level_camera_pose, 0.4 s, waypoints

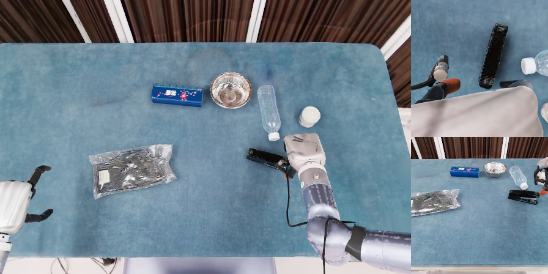R 224 754 214, -16 99 -3, 7 4 100, 59, tips 1 86 129, -8 135 150, -15 76 83, -32 81 78, -49 78 72. L -385 701 125, 42 82 39, 3 -44 90, 95, tips 10 70 139, 22 153 144, 24 81 83, 41 86 74, 58 82 68. Camera 843, 0 94 35, 100 0 0
R556689303484599497507504600059t500500500i500500500m500500500r500500500l500500500 L404675281542582539503456590095t500500500i500500500m500500500r500500500l500500500

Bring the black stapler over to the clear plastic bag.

R551690306485599493507508599059
